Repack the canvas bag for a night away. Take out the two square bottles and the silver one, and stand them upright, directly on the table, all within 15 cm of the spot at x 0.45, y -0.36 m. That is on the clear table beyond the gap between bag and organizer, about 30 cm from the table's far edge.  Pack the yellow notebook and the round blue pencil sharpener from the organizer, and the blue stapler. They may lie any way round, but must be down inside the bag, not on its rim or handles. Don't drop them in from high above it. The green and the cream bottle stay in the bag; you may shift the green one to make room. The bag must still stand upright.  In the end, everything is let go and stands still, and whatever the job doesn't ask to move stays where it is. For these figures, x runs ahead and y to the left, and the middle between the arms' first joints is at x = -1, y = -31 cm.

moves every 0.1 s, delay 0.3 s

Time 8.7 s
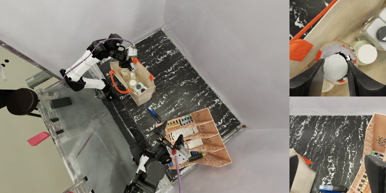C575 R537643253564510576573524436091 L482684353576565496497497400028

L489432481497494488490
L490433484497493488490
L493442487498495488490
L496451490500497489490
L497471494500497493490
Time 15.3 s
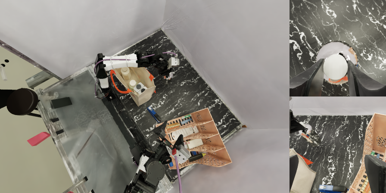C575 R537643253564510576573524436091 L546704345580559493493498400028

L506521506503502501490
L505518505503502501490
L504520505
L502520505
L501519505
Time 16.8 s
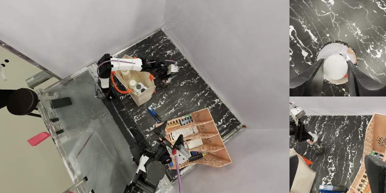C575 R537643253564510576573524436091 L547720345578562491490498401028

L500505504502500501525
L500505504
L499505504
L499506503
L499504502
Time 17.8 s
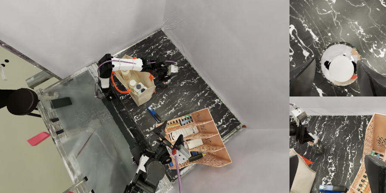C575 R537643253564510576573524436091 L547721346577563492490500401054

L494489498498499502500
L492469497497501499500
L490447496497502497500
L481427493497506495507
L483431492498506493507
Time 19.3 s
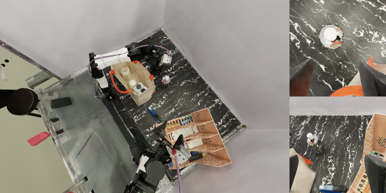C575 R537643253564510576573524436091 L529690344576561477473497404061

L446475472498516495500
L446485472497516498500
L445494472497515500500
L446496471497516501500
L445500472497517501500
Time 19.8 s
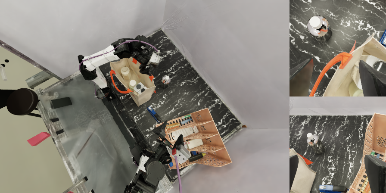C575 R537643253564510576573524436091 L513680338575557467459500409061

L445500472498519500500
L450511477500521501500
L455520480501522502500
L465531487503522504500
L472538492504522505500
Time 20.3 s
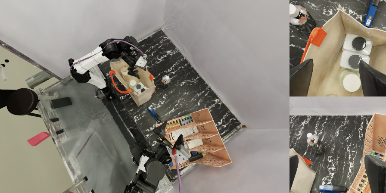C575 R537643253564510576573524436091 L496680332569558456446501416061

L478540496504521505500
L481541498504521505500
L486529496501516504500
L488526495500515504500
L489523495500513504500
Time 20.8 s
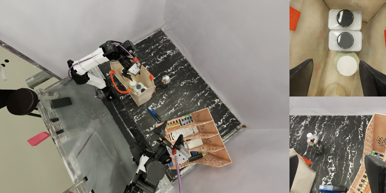C575 R537643253564510576573524436091 L487694333554566449429504430061

L489519494499510504500
L489520495499509505500
L490517496499508504500
L490516496499507504500
L490515496498506505500
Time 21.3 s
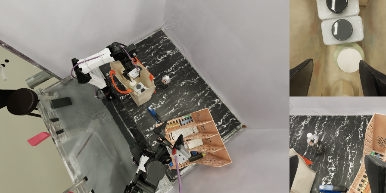C575 R537643253564510576573524436091 L486703334545570445420505441061

L490513496498505505500
L490512496498504505500
L489510495498503505500
L489510494497503506500
L489510494496502506500
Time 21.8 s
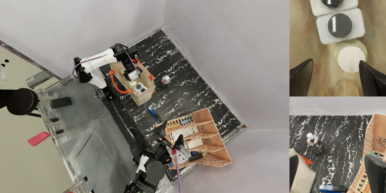C575 R537643253564510576573524436091 L486708335541572444416506446061

L490510494496502506500
L490508493496501506500
L491504493496501505500
L491502493496501504500
L492501493496501504500
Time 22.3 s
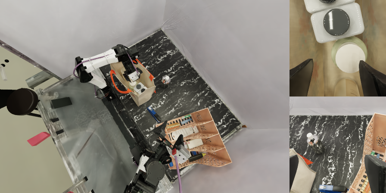C575 R537643253564510576573524436091 L485711336537573443414504448061

L491501493496500504500
L491501493496500504500
L492501493496500504500
L493500494496500503500
L496499495497500502500
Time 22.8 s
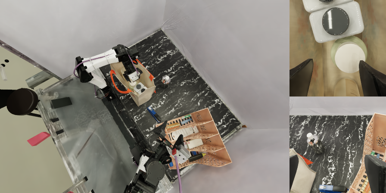C575 R537643253564510576573524436091 L484712336536574443414503449061

L498499496
L500499497
L501499498
L502499499
L502499499
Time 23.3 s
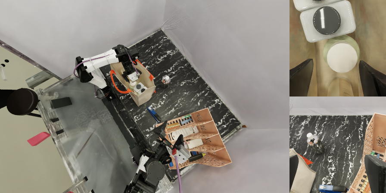C575 R537643253564510576573524436091 L482712334534574441414499449061

hold
hold
hold
L500504499500501497500
L500509498500503495500
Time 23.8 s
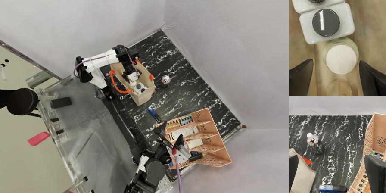C575 R537643253564510576573524436091 L482712334534573440414498449061

L500514499501502496500
L501512501502502495500
L503507502503501494500
L504503503503501493500
L503502502503500494500
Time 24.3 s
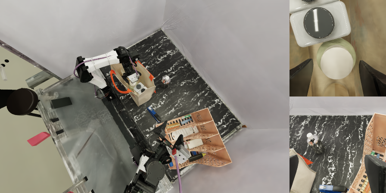C575 R537643253564510576573524436091 L481717333532572438414495450061

L501502501502500495500
L500503501502500497500
L500502501502500497500
L500501501502500497500
L500500501502500497500
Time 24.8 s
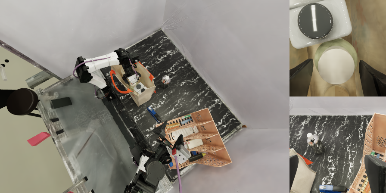C575 R537643253564510576573524436091 L481720332532572438413496450061

L501498501502500497500
L502496502502500496500
L502496502502500496500
L502496502502500496500
L502496502502500496500
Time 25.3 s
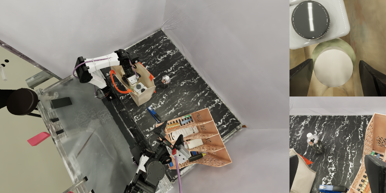C575 R537643253564510576573524436091 L480721332532572438413495450061

L501496501502500497460
L501498501502500498460
L500499500501501499460
L500501501501500500460
L500501501500500500460
L500500501500500500460
L500500500
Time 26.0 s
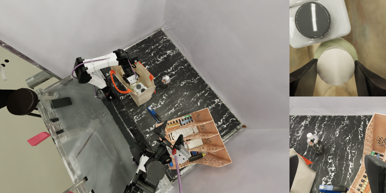C575 R537643253564510576573524436091 L481720333534572439413498450047

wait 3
L500495504500498501490
L499490508500495502490
L501490516500487501490
L504489524501479500490
L504490528501474500490
L504492530502471500490
L502497529501470501490
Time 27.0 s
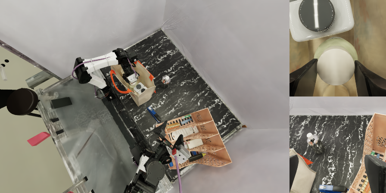C575 R537643253564510576573524436091 L480720336538572441418497443047

L500501527500472503490
L501502523500476503490
L502502521501480502490
L502502518501483501490
L501503516501485501490
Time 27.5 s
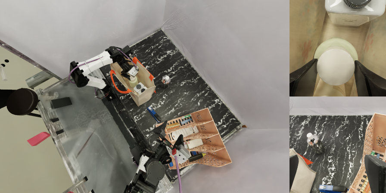C575 R537643253564510576573524436091 L480717345555571457439499421047

L500504513501489501490
L500506509501493501490
L499507507501495501490
L499507506501496501490
L499506506501497501490
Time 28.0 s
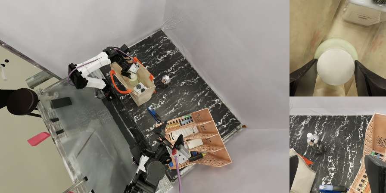C575 R537643253564510576573524436091 L480719348560572464450498413047

L500503506501497501490
L501502505
L501501505501498500514
L501501505502498500512
L501501505501498500512
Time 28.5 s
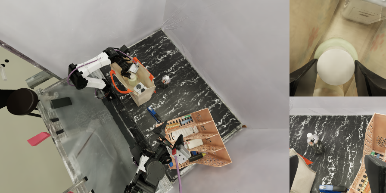C575 R537643253564510576573524436091 L479720348560572464451497413047

L502501504
L501502503
L500502503
L500502502
hold
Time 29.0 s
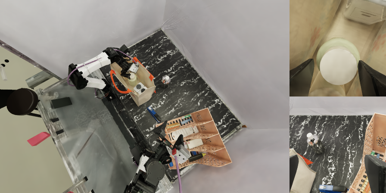C575 R537643253564510576573524436091 L480720349561571465451498413058

hold
hold
hold
L496494497499500503500
L492487493497500505500
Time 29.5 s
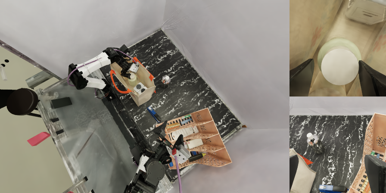C575 R537643253564510576573524436091 L480720349561572466453498412058

L494463491496501503500
L499440491496502500500
L513437483496507494500
L521449472495513490500
L523475458491518490500
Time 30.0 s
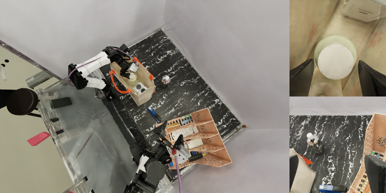C575 R537643253564510576573524436091 L479713349560573466453497412058

L524489451489520490500
L524494454489519489500
L522497458490518490500
L516499468492513492500
L514498473493512493500
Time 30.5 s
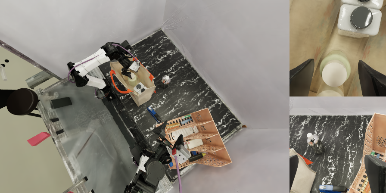C575 R537643253564510576573524436091 L486703339560565454439500421058

L512498475493510494500
L511498476493510495500
L510499477493509495500
L508499480494509496500
L507499481494508497500
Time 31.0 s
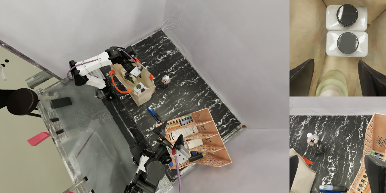C575 R537643253564510576573524436091 L491704331558559444430501429058

L506498483494507497500
L504499483495507498500
L503501483495507499500
L502501483495507500500
L501501485495506500500
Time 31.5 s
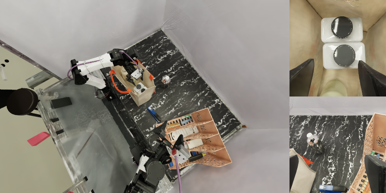C575 R537643253564510576573524436091 L493705328556557440426501432058

L501500488495505500500
L500499489495504499500
L500498489496504499500
L500498490496504499500
L500497490496504499500
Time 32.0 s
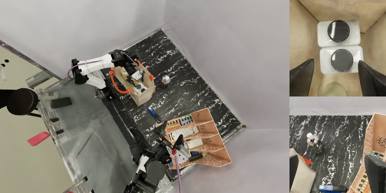C575 R537643253564510576573524436091 L493706326554556438425500434058

L500497491496504499500
L500498494497503499500
L501499497
hold
hold
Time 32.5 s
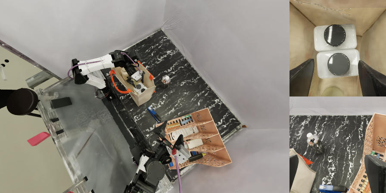C575 R537643253564510576573524436091 L493705324553554434423498436058

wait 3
L502505501502500498500
L504511502502500497500
L504516502502500497500
L502516502
L502511502502499497500
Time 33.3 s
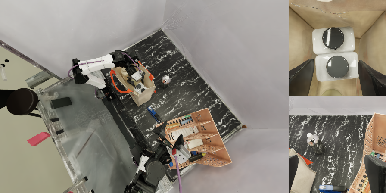C575 R537643253564510576573524436091 L494707323552553433422498437058

L502506501502499497500
L500504501502499498500
L499503500
L497505500501499500500
L496505500
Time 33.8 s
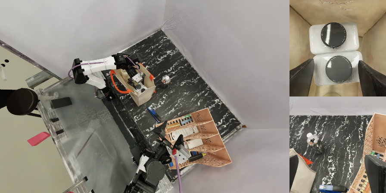C575 R537643253564510576573524436091 L494712323552553433422498437058

L496504501
L496502501
L496502501
L496502501
L496502501
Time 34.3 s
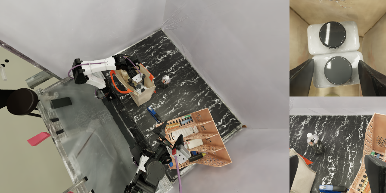C575 R537643253564510576573524436091 L494714323552553433422498438058

L496502501
L496502501
L496502501501499502460
L497502501501499502460
L497502501500499502460
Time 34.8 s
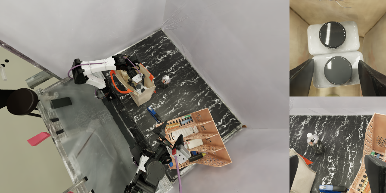C575 R537643253564510576573524436091 L494714323553552433422499438058

L498503502501499502467
L498503502501499502467
L498503502501499502467
L498502502
L499502502
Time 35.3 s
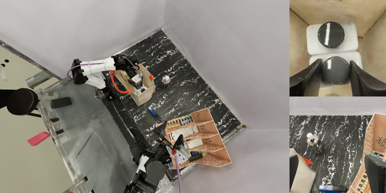C575 R537643253564510576573524436091 L494714323553552433422499438035

L499502502
L499502502
L499502502
L500502501
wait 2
L500502501
hold
L495495501499500502490
L490489500499501504490
L487476503498500504490
L487463505497499504490
L491446508495496500490
L494434507494494497490
L494429506493493496490
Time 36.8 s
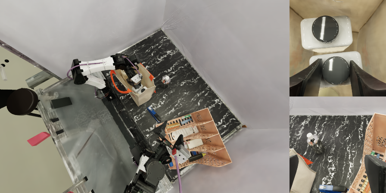C575 R537643253564510576573524436091 L489712324550558435423494436035

L494428505492492496490
L497426507492489495490
L501426507492486494490
L506421506492482491490
L511416504493479488490
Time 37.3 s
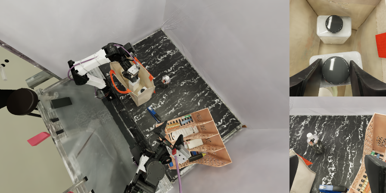C575 R537643253564510576573524436091 L487690330557557441432494427035

L513414502493476487490
L514414500492475487490
L514416497492475487490
L513417495492476487490
L513423493495483484490
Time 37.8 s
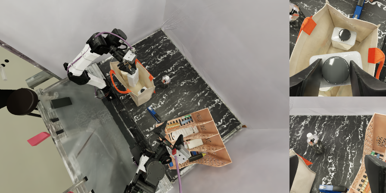C575 R537643253564510576573524436091 L487664333575551459454496411035

L512430492497490483490
L509453493498495487490
L507469495498498490490
L504482496498500493490
L503483495499502492490
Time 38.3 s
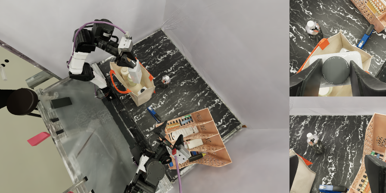C575 R537643253564510576573524436091 L491640331588540475473499404035

L504480494499503490490
L505479494500504490490
L505479494500504490490
L505480494501504490490
L505483495501503491490
